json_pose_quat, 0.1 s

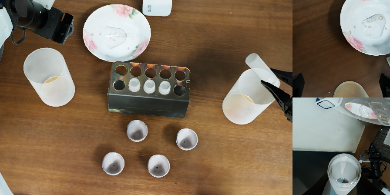R 315 -291 229, 68 68 -26, -73 60 -33, 28. L 467 201 191, 45 -21 -87, -43 -90 0, 87. Camera 4 3 856, 38 -4 -92, 1 -100 4
{"right": {"position": [0.315, -0.291, 0.229], "rotation": [0.593, -0.427, 0.670, 0.129], "gripper": 0.028}, "left": {"position": [0.467, 0.201, 0.191], "rotation": [0.056, 0.943, -0.213, 0.250], "gripper": 0.087}}

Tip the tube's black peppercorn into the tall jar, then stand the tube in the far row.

{"right": {"position": [0.311, -0.277, 0.237], "rotation": [0.522, -0.598, 0.607, -0.042], "gripper": 0.023}, "left": {"gripper": 0.088}}
